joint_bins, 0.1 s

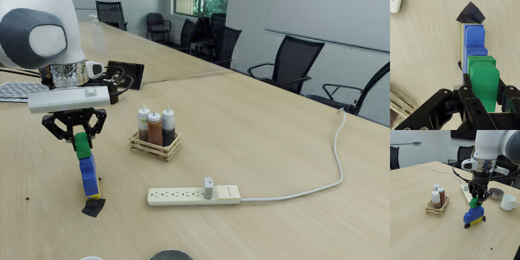R joints -1 18 27 -124 -12 140 -37, 506 245 160, -1 0 -100, -93 36 1, 31. Camera 371 -262 502, 63 57 -53, 70 -71 6

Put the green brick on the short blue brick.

128 130 127 128 127 129 129 0
